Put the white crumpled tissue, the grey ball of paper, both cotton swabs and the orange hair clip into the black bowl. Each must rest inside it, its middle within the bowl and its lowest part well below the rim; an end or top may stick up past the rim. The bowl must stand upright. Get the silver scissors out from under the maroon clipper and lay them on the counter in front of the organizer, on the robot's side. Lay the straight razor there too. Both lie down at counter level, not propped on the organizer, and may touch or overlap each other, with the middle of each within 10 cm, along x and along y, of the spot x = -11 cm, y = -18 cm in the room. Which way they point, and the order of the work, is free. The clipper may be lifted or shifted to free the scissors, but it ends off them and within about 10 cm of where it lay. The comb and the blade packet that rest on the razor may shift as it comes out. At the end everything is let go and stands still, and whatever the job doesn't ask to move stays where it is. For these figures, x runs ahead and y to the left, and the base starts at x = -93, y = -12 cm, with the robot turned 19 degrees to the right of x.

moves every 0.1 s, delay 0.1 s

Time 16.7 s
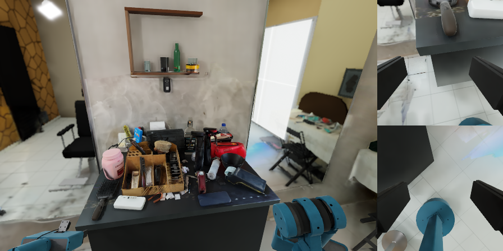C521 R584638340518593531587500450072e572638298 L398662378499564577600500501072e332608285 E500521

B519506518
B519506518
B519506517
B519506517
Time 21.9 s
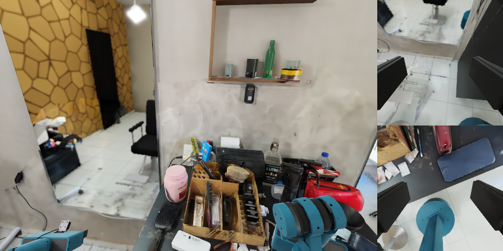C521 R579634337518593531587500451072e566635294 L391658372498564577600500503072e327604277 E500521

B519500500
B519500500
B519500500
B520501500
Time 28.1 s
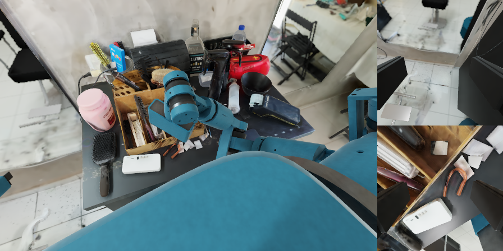C554 R484643337488598515586518452072e541625335 L339655301463564567587500549072e326601188 E470554

R506511484494507496500e504497507
R506510486495506496500e503497505
R505508488496506497500e503497505
R505506491496505497500e502497504
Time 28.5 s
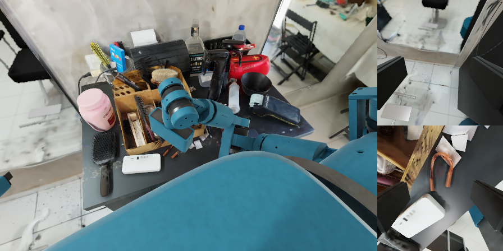C554 R486648330495600507581509442072e543624337 L339655301463564567587500549072e326601188 E470554

R504504494497503498500e501498503
R502502496499502499500e500499501
Re499499500
hold
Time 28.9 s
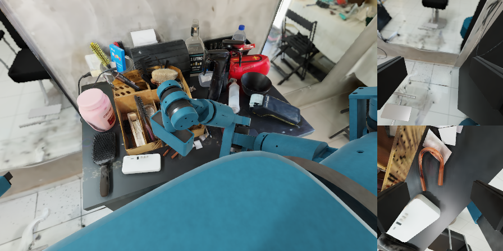C554 R488650328497600504578505438072e544624338 L339655301463564567587500549072e326601188 E470554

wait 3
R498505502498502498494
R495510504495503497494
R497507503496503498489
R498508503499501499489
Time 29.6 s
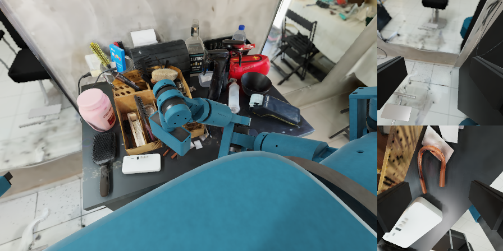C554 R487653329500600501576500435066e544623339 L339655301463564567587500549072e326601188 E470554

R497511504500500500489e507497507
R497513504500500500493e508497508
R498510505
R499511502
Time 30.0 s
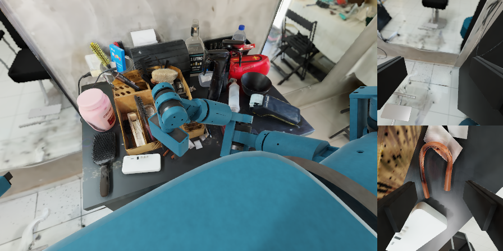C554 R485657330500600500576500435054e546623340 L339655301463564567587499549072e326601188 E470554

R500513501
R500513501
R500507500500500500494
R500502500500500500494
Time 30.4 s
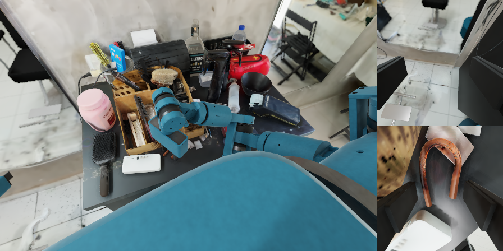C554 R485661331500600500576500435053e548624340 L339655301463564567587500549072e326601188 E470554

R500500500500500500489
R500499500500500500489
R500499500500500500489
R500500500500500500489
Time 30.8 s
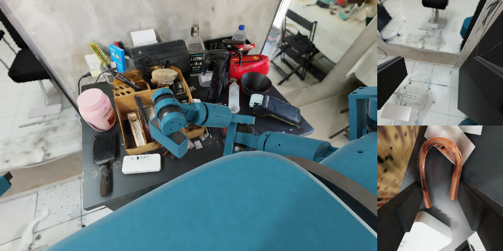C554 R485662331500600500576500435040e548624340 L339655301463564567587500549072e326601188 E470554

R500500500500500500489
R500499500500500500489
R500499500500500500494
R500500500500500500494
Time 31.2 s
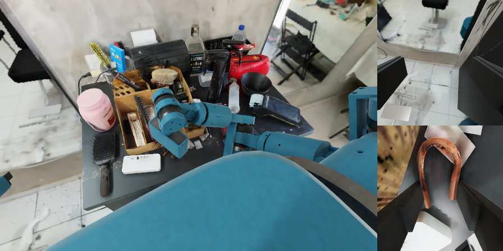C554 R485662331500600500576500435038e548624340 L339655301463564567587500549072e326601188 E470554

R503486496500500500494
R507472491500500500504
R521469496
R535470504
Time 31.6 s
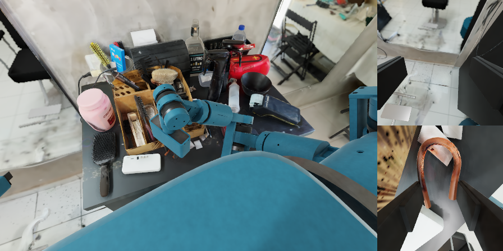C554 R488655329501600500576499435038e547624341 L339655301463564567587500549072e326601188 E470554

R540472507
R541472507e517492518
R523484504e512491515
R505495504
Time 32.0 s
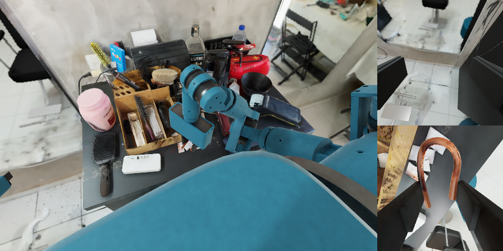C554 R504644331500600500576500435038e552622345 L339655301463564567587500549072e326601188 E470554

hold
hold
R505500506500501499500e506499504
R521501522499504498500e524496514
R540500540498508497500e546492524
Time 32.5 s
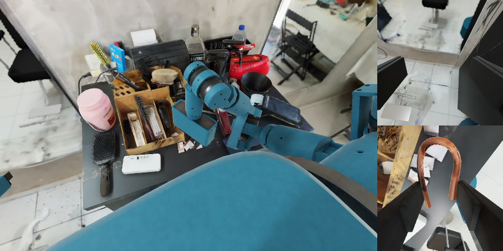C554 R507644334501600500575499434038e557621348 L339655301463564567587500549072e326601188 E470554

R556496553497511497500e564487529
R566491557497513498500e575482528
R569485554498514500500e578478522
R565482545499513501500e572477514
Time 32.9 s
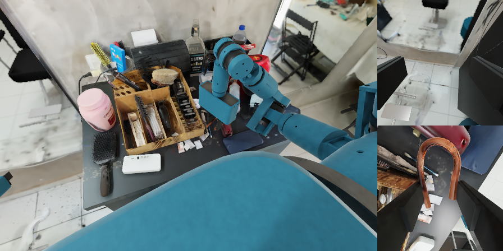C554 R531641354504600494564493423038e581616358 L339655301463564567587500549072e326601188 E470554

R553483533499510501500e558479507
R534488519500506501500e536486503
R514494508e514494501
R502498502
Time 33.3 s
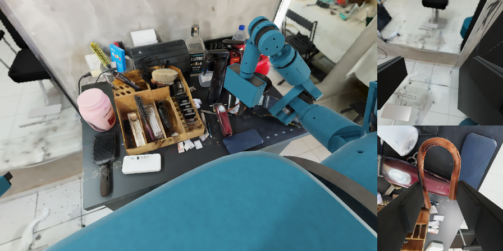C554 R549636366502600493554493416038e603609361 L339655301463564567587500549072e326601188 E470554

hold
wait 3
R505501508499504501500e508497499
R518505531499514502500e530492496
R540508561501525504500e554483492
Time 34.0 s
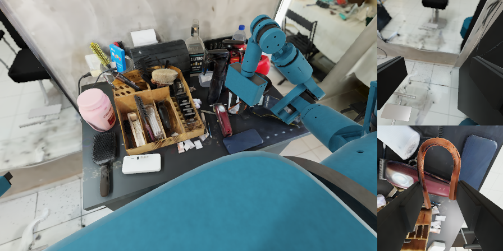C554 R550636370500600493550494413038e607607360 L339655301463564567587500549072e326601188 E470554

R567508582505532505500e570476485
R589503587509533503500e570473479
R594498575510527500500e558474478
R569496546508517499500e537481484
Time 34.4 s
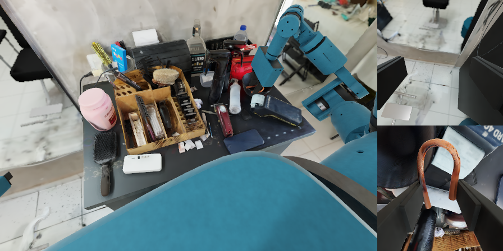C554 R579638403492600504509505401038e631598355 L339655301463564567587500549072e326601188 E470554

R529497517503507499500e515492493
R506499503
hold
hold
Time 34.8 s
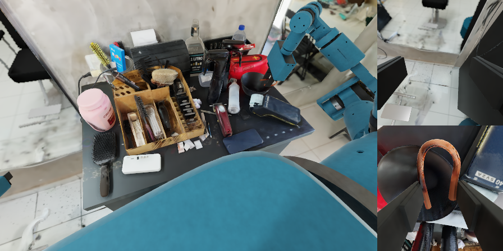C554 R592638411494599509499509400038e639594352 L339655301463564567587500549072e326601188 E470554

hold
R496502504500500500490
R493504508
R491504510
R491504510
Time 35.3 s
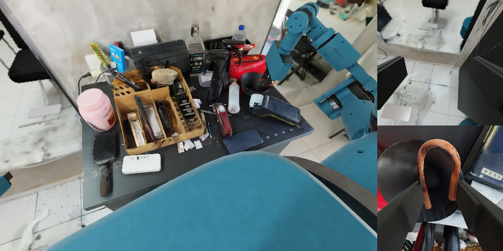C554 R590639413494599509499509400037e637595353 L339655301463564567587500549072e326601188 E470554

R491504510
R492504509
R494507507
R496511505
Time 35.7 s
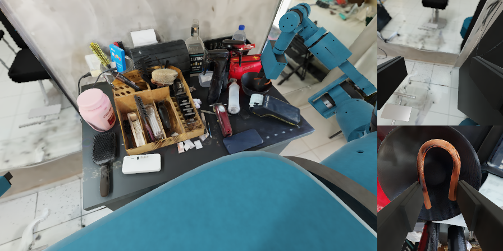C554 R587641417494599509499509400037e632596355 L339655301463564567587500549072e326601188 E470554

R497513504e494510499
R496513503e493511499
R495513503
R498508502
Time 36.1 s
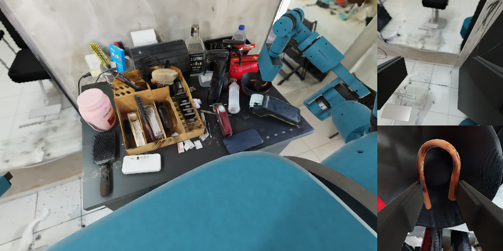C554 R585646419494599510499510400037e630599355 L339655301463564567587500549072e326601188 E470554

R498508502
R497511503
R497513503
R497513504
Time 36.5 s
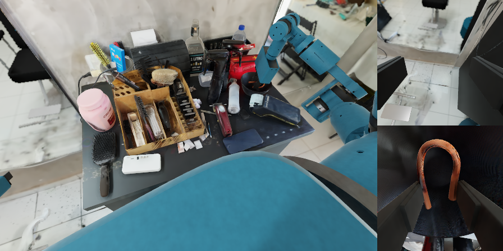C554 R584650420493599510499510401037e629600355 L339655301463564567587500549072e326601188 E470554

R497513504
R498508502
R499502500500500500514
R500500500500500500514
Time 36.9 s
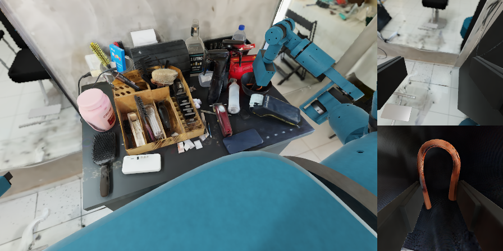C554 R583654421493599510499510400037e628602355 L339655301463564567587500549072e326601188 E470554

R500500500500500500507
hold
hold
hold
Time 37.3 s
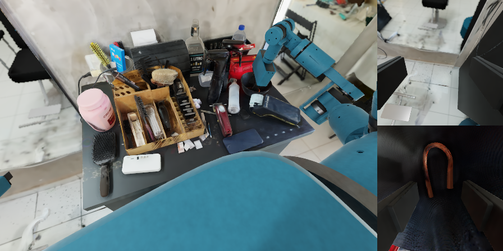C554 R583654421493599510499510400050e628601355 L339655301463564567587500549072e326601188 E470554

R503486496
R506473492
R508468492
R508468492
R500469477502493497522
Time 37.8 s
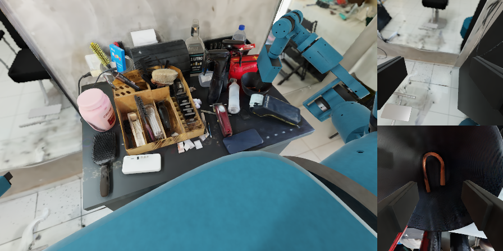C554 R585645418494599509499509400050e630599355 L339655301463564567587500549072e326601188 E470554

R492469463504486494522
R490470458504483493511e500500500
R490470458504483493500e495501503
R492483477502490496500
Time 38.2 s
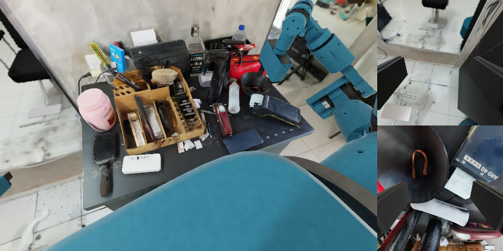C554 R583632402501599513520513403072e632597355 L339655301463564567587500549072e326601188 E470554

R497495495
hold
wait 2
R491503497e494503502
R469513487497499500500e477511508
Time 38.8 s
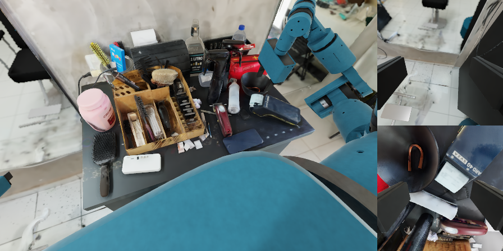C554 R581629398502599514525513404072e629598356 L339655301463564567587500549072e326601188 E470554

R442524474494497499500e454519513
R422528461494496498500e435525514
R413527450495495497500e424526510
R415522444496493497500e421524504
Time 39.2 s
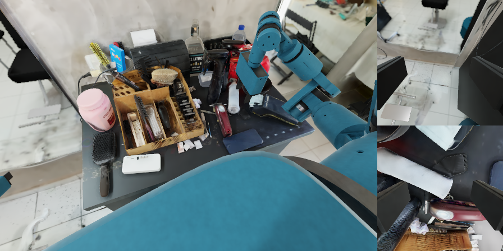C554 R555638386504600507528506404072e610605360 L339655301463564567587500549072e326601188 E470554

R425515444497493498500e426520498
R443509452499495499500e441514494
R465504469500497499500e463508494
R487501488e485503497
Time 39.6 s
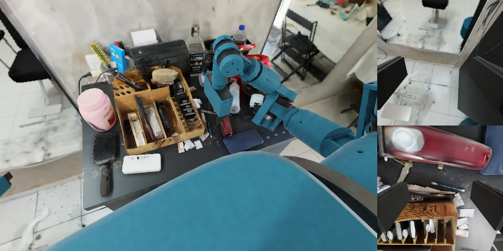C554 R528644366507600505535502406072e583613360 L339655301463564567587500549072e326601188 E470554

R497500498
hold
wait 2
R497500504e500499500
R489502515500501501500e495498501
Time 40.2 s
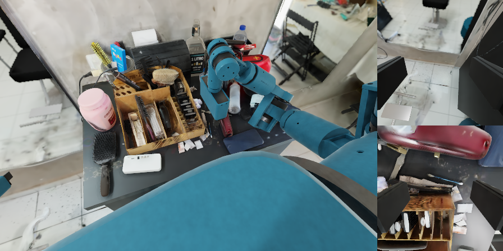C554 R526645364507600505535502406072e579613360 L339655301463564567587500549072e326601188 E470554

R482505529501502501500e489496501
R478508540502503500500e484494502
R478510547502503499500e480493502
R483510549503502498500e480492502
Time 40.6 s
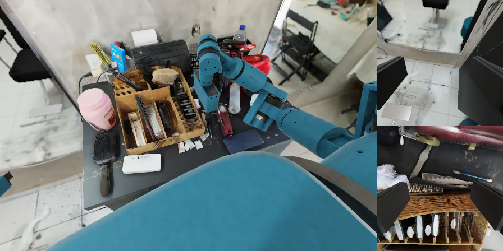C554 R518648378507600506532503405072e575612360 L339655301463564567587500549072e326601188 E470554

R489510546504502497500e482492502
R494508537503501497500e486494501
R497504521e491496500
R499501507e497498500
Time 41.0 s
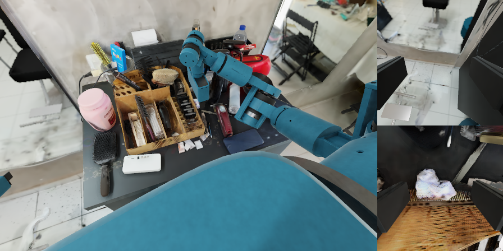C554 R515652395511599510531506405072e568609361 L339655301463564567587499549072e326601188 E470554

hold
hold
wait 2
R497504499495499505500
R494509499489498510500
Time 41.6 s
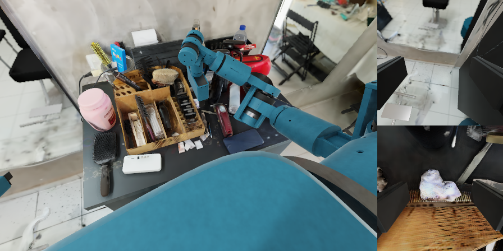C554 R514653396509599509531506405072e568609361 L339655301463564567587499549072e326601188 E470554

R497512500493499507500
R500513500
R501514499
R501511500e496508493
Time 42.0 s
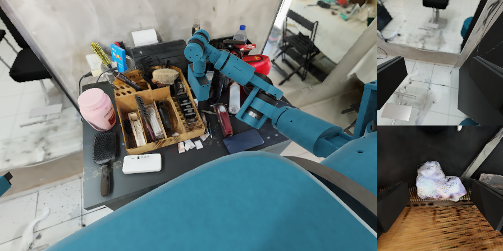C554 R512657396501600502533501405072e570611361 L339655301463564567587500549072e326601188 E470554

R500506500500501499495e495506495
R499502498499501500495
R500500500500500500494
R500499500500500500494
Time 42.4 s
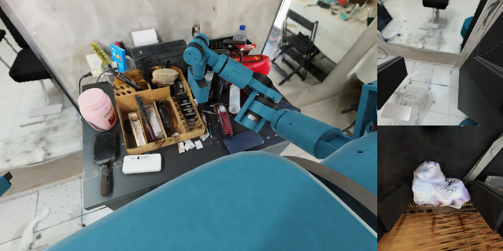C554 R512660396501600502532501405068e570613359 L339655301463564567587500549072e326601188 E470554

R500499500500500500494
R500500500500500500494
R500500500500500500494
R500499500500500500494
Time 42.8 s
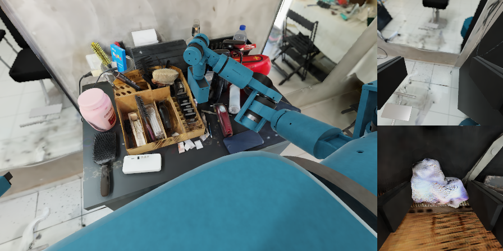C554 R512660396501600502532501405060e570613359 L339655301463564567587500549072e326601188 E470554

R500499500500500500494
R500500500500500500494
R500500500500500500494
R500500500500500500494
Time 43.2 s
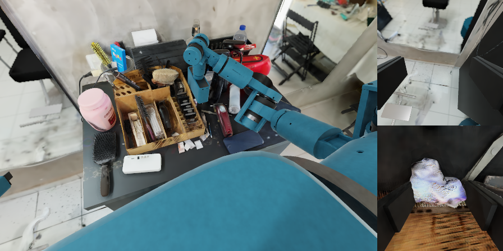C554 R512660396501600502532501405055e570613359 L339655301463564567587500549072e326601188 E470554

R500499500500500500495
R500499500500500500495
R500484500504500497507
R499469500508500495500
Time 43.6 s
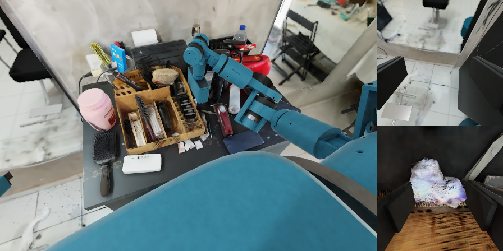C554 R513659396503600502532501405055e570613359 L339655301463564567587500549072e326601188 E470554

R505467485508497497500
R514471470506495499500
R517474465506494500500
R517474465506494500500e501512491
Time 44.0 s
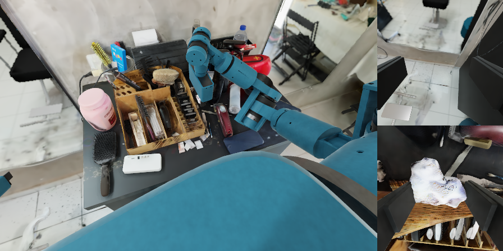C554 R516645388506599514537510408055e569613359 L339655301463564567587500549072e326601188 E470554

R517474465506494499500e496509492
R515473464505494500500
R528471479505494500500
R541469495506494500500
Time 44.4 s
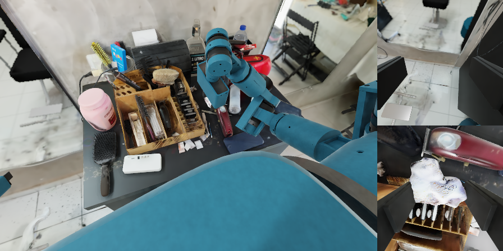C554 R525634374506597522545517412055e569616357 L339655301463564567587500549072e326601188 E470554

R526482501504497500500e519490510
R506495501e511492507
hold
hold
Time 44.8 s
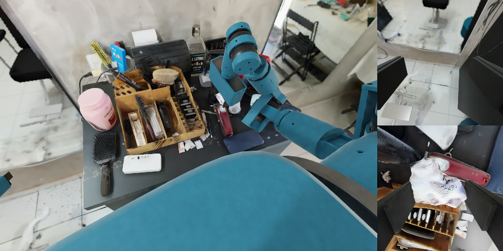C554 R534628373506596526548520415055e575614359 L339655301463564567587500549072e326601188 E470554

hold
R504502503499503501500e506501500
R517509512495510505500e523506498
R534515524492518509500e545511495
R552519534491526512500e562512490
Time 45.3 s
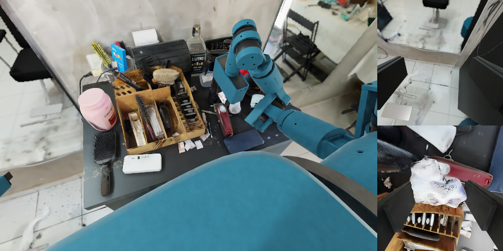C554 R538630377502598522538519409055e582615358 L339655301463564567587500549072e326601188 E470554

R569518542492531513500e572510484
R583513545495533513500e576505480
R589506544499532512500e573500476
R587500538502528510500e564496476
